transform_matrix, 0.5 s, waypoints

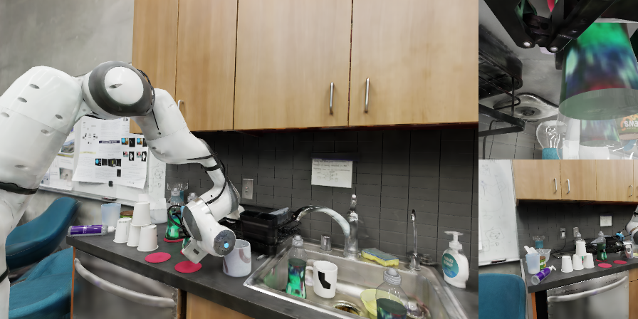R 608 -14 211, 62 77 -18, -78 63 0, 62. Camera -163 -563 499, 91 41 0, 41 -91 4
matrix: -0.112 -0.779 0.617 0.608 -0.142 0.627 0.766 -0.014 -0.983 -0.002 -0.181 0.211; gripper: 0.062

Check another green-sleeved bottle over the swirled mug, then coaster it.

matrix: -0.113 -0.781 0.615 0.614 -0.122 0.625 0.771 -0.013 -0.986 0.012 -0.165 0.213; gripper: 0.030
